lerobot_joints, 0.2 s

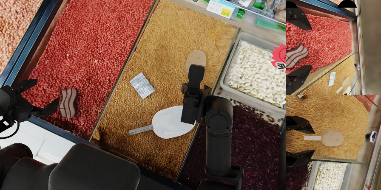R joints -23 -22 14 -111 -98 80 -83, 494 -173 85, 56 -3 -83, 15 -98 14, 56. L joints 60 10 49 -154 29 37 -33, 272 345 130, 79 -22 -57, -28 -96 -2, 108. Camera 134 -78 1083, 24 9 -97, 36 -93 0
{"right_j1.pos": -22.5, "right_j2.pos": -21.8, "right_j3.pos": 14.0, "right_j4.pos": -111.0, "right_j5.pos": -98.3, "right_j6.pos": 79.8, "right_j7.pos": -82.9, "right_grip.pos": 52, "left_j1.pos": 60.5, "left_j2.pos": 9.9, "left_j3.pos": 49.3, "left_j4.pos": -153.7, "left_j5.pos": 28.5, "left_j6.pos": 36.7, "left_j7.pos": -33.1, "left_grip.pos": 100}

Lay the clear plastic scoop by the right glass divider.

{"right_j1.pos": -23.8, "right_j2.pos": -24.9, "right_j3.pos": 19.2, "right_j4.pos": -110.8, "right_j5.pos": -96.9, "right_j6.pos": 74.2, "right_j7.pos": -79.7, "right_grip.pos": 52, "left_j1.pos": 60.5, "left_j2.pos": 9.9, "left_j3.pos": 49.3, "left_j4.pos": -153.7, "left_j5.pos": 28.5, "left_j6.pos": 36.7, "left_j7.pos": -33.1, "left_grip.pos": 100}
